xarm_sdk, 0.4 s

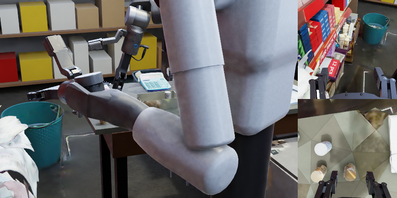R 560 -125 68, 18 26 -95, 81 -58 -1, 46. L 464 215 178, 94 -16 -29, -16 -99 2, 72. Camera -447 791 569, 63 -68 -37, -73 -68 0
right.set_servo_cartesian([560.4, -124.9, 68.2, -179.7, -18.1, 54.5])
right.set_gripper_position(536)
left.set_servo_cartesian([463.9, 214.5, 177.6, 175.4, -73.2, -4.7])
left.set_gripper_position(850)

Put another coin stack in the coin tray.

right.set_servo_cartesian([557.1, -124.8, 46.5, -179.7, -18.0, 54.4])
right.set_gripper_position(544)
